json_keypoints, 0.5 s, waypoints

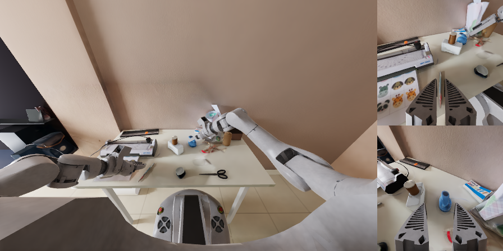R 416 -31 115, 54 42 -73, 61 -79 -1, 91. L 189 295 92, 63 -26 -73, -38 -93 0, 24. Base. Camera -236 22 614, 86 -1 -51, -1 -100 0
{"right": {"points": [351.0, -81.7, 202.3, 381.9, 13.4, 115.6, 450.1, -74.9, 114.9]}, "left": {"points": [112.7, 325.8, 179.1, 180.6, 274.9, 91.5, 196.9, 315.2, 91.6]}, "base": [0.0, 0.0, 0.000]}

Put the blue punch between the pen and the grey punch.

{"right": {"points": [361.2, -105.1, 193.4, 393.3, -10.9, 105.8, 460.5, -101.0, 105.8]}, "left": {"points": [112.6, 325.7, 178.8, 180.3, 274.3, 91.3, 197.0, 315.4, 91.3]}}
